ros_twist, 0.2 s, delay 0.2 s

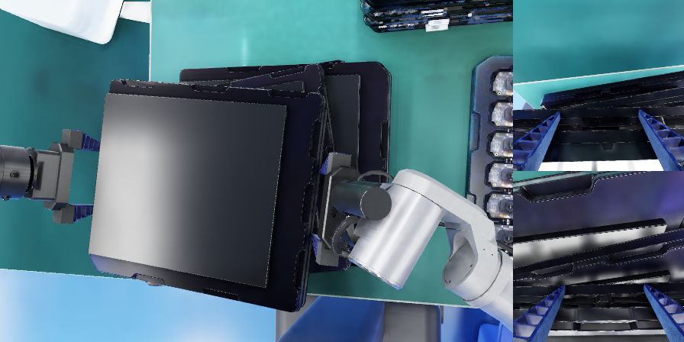R 275 -44 106, 4 43 -90, -99 11 1, 103. L 314 370 110, -4 -38 -92, 99 -11 0, 103. Camera 309 -203 924, 2 31 -95, 1 -95 -31

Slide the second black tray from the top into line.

right_twist: {linear: {x: 0.048, y: -0.026, z: 0.003}, angular: {x: 0.02, y: 0.00, z: 0.18}}
right_gripper: {position: 0.103}
left_twist: {linear: {x: -0.025, y: -0.023, z: 0.002}, angular: {x: 0.01, y: 0.03, z: 0.17}}
left_gripper: {position: 0.103}
